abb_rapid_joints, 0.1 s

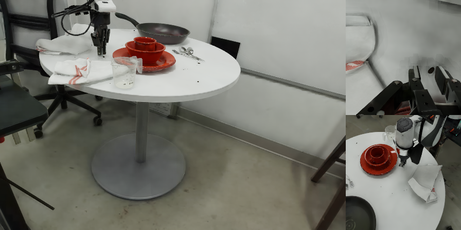R joints 10 43 -5 -114 4 156 63, 582 43 23, -3 -2 -100, 87 49 -3, 28. Camera 10 -765 342, 69 49 -53, 63 -77 11
MoveAbsJ [10.0,42.5,-5.3,-114.4,4.0,155.6,63.1], vmax, fine, tool0;
g_MoveTo 28.0;

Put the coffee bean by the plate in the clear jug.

MoveAbsJ [9.4,43.9,-4.5,-113.8,4.6,158.0,62.6], vmax, fine, tool0;
